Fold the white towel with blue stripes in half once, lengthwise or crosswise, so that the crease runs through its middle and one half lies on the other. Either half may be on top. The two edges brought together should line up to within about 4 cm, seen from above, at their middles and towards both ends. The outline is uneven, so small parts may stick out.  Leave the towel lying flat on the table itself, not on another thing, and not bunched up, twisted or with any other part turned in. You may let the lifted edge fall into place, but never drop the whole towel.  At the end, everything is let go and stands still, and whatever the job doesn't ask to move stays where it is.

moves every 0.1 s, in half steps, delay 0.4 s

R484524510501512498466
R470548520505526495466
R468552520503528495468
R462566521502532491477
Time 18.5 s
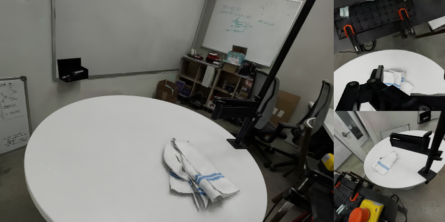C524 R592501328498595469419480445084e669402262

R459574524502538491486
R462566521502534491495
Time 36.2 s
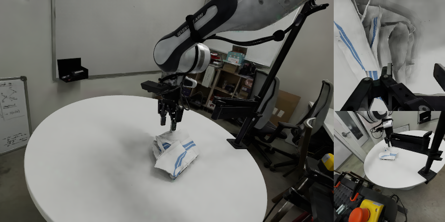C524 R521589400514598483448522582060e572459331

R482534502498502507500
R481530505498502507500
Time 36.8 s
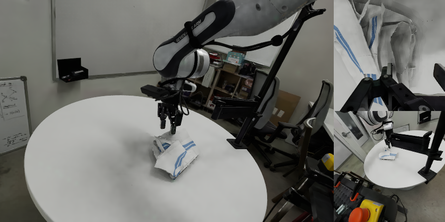C524 R522592400514598483448522582060e572461331

R481522505499500506500
R484518504
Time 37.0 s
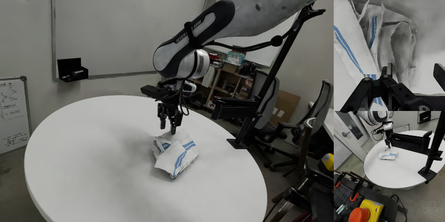C524 R522592400514598483448522582060e572461331

R488514501
R489512498
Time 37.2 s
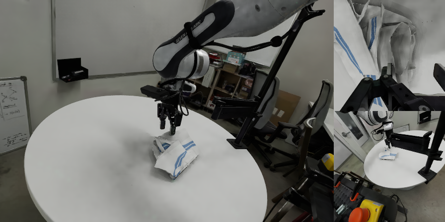C524 R521592400514598483448522583060e572462331

R489512497
R491510496
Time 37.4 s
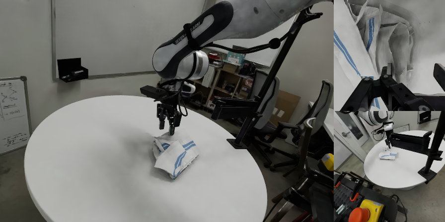C524 R521593400513598483448521583060e572463331

R491510496
R491510496
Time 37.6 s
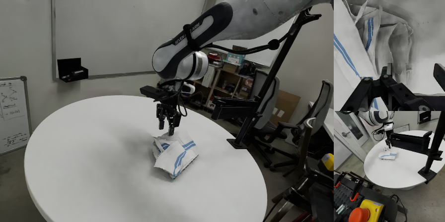C524 R520593401513598483448521583060e572463331

R491474496
R490438494
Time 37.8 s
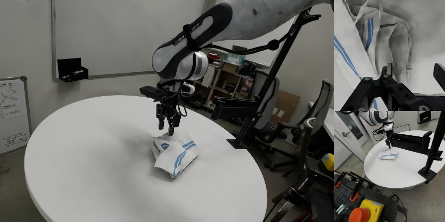C524 R520593401513598483448521583060e572463331

R491404490
R494374485
R504356472
R513348462
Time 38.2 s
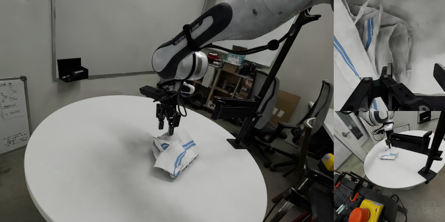C524 R519592401512598483448520583060e572462331

R521350452497498495500
R526354446496498493500
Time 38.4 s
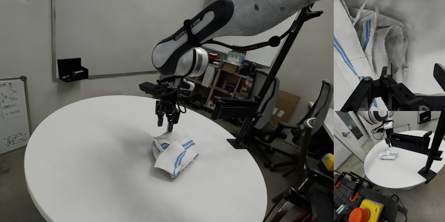C524 R517587402510598484448519583060e572459331

R532394453496498493500
R534430463498500492500
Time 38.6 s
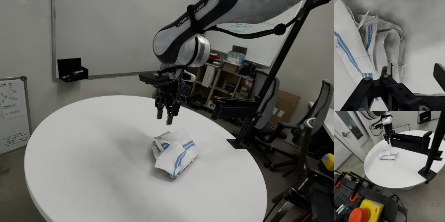C524 R515578401508598484448518583060e573453329

R537462473498500492500
R538478479500500490500
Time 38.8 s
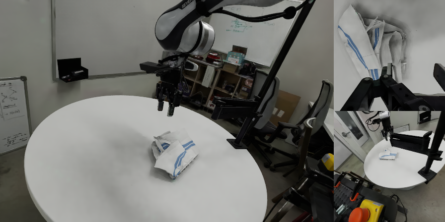C524 R514568399508598483447518583060e574447327

R533482484500500492500
R529480485500500492500
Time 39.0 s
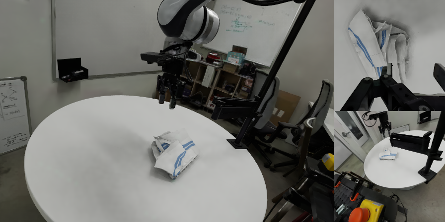C524 R514562397507598483446519582060e575442325

R521478487501500494500
R516480488
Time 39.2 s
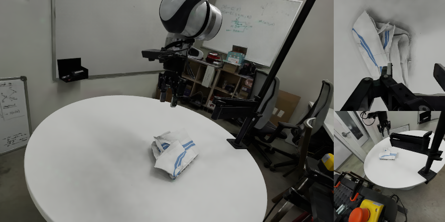C524 R515562397508598482447519582060e575441325

R508486492
R505494495
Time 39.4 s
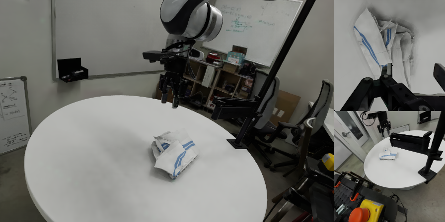C524 R516562396510598482447520582060e575440324

hold
R500506502
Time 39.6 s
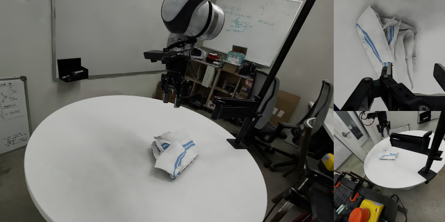C524 R518560395511598483447521582060e576439323

R499506504
R497504505
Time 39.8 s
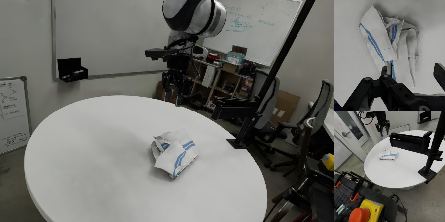C524 R518559394511598482447521582060e576437323

R495504505
R495504505
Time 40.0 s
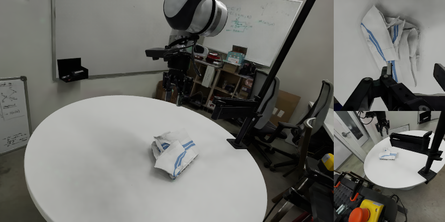C524 R519559394511598482447521582060e576437323

R495504505
R495504505
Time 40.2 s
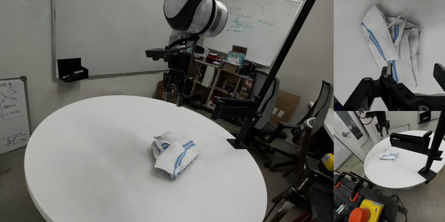C524 R519559394511598482447521582060e576437323

R495504505
R495504505
R495504505
R495504505
R497504505
R497504505
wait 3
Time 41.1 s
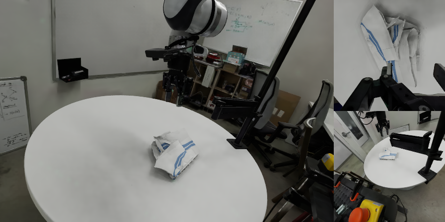C524 R518559394512598482447521582060e576437323

hold
hold
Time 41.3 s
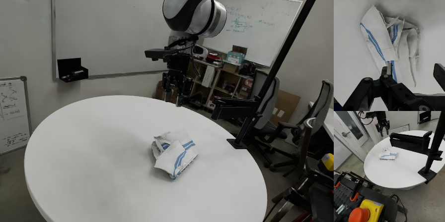C524 R518560394512598482447521582060e576438323

hold
hold
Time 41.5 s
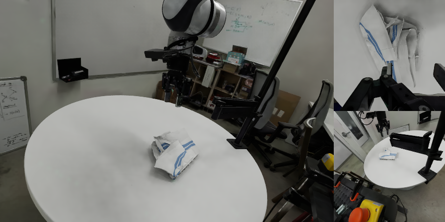C524 R518560395512598483447521582060e576438323

hold
hold
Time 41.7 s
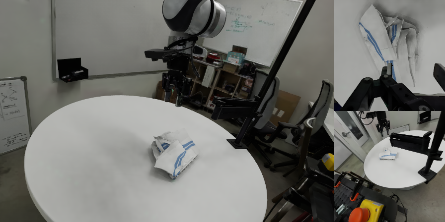C524 R518560395512598483447521582060e576438323

hold
hold
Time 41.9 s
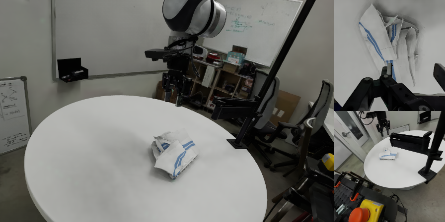C524 R518560395512598483447521582060e576438323

hold
hold
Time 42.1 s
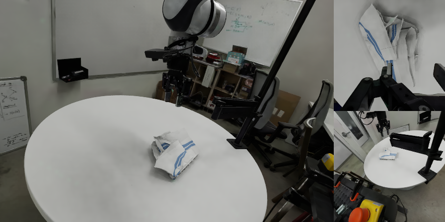C524 R518560395512598483447521582060e576438323

hold
hold
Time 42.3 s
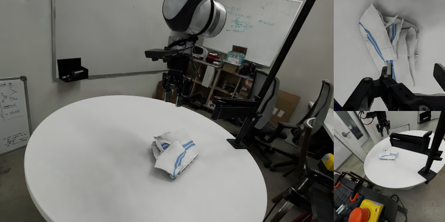C524 R518560395512598483447521582060e576438323

hold
hold
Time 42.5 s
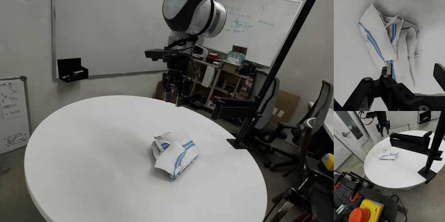C524 R518560395512598483447521582060e576438323

hold
hold
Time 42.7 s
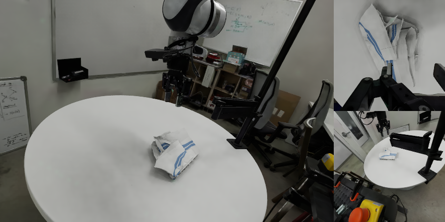C524 R518560395512598483447521582060e576438323

done
